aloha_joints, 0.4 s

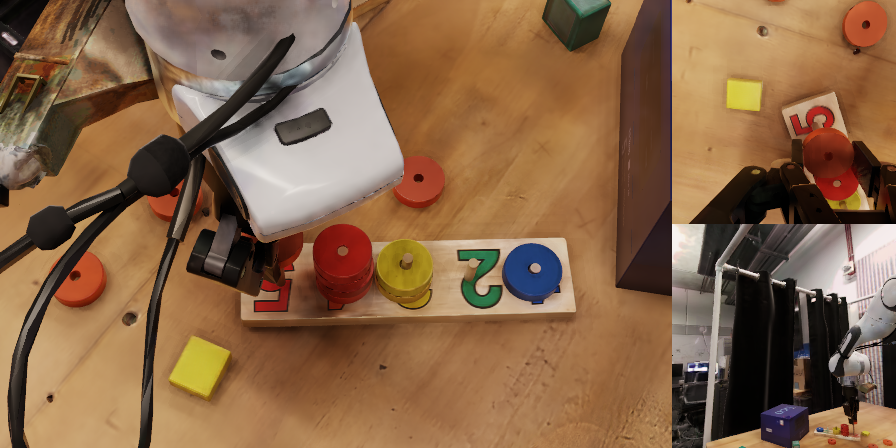R joints 4 17 -17 -117 6 133 -39, 575 -129 79, 0 0 -100, -37 93 0, 36. Camera 768 -289 581, -30 34 -89, 75 67 0
[0.071, 0.288, -0.305, -2.049, 0.096, 2.320, -0.673, 0.43]

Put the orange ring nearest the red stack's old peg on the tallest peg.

[0.072, 0.294, -0.304, -2.054, 0.099, 2.335, -0.675, 0.00]
